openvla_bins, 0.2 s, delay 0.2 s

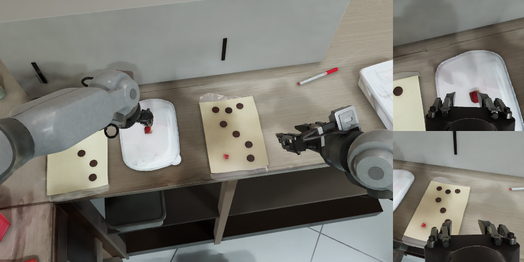R 219 2 869, -26 -14 96, 92 -35 20, 53. L -159 -22 1010, 2 15 99, 100 7 -3, 45. Camera 916, 0 -48 -88

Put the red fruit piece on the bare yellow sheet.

128 128 128 128 128 128 152 132 128 127 129 125 123 133
